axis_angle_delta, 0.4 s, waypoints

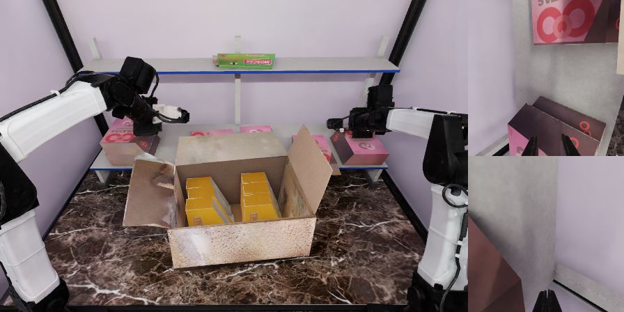R 595 -428 147, 79 -2 -61, 61 0 79, 0. L 449 232 243, 62 -9 -78, -79 -6 -61, 18. Camera -173 0 653, 76 1 -65, 0 -100 -1

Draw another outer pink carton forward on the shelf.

right position: -3.7 0.1 -0.9; rotation: 0.20 0.95 0.25 2.2
left position: 3.6 5.4 1.4; rotation: 0.33 -0.94 0.02 9.9; gripper: 0.7
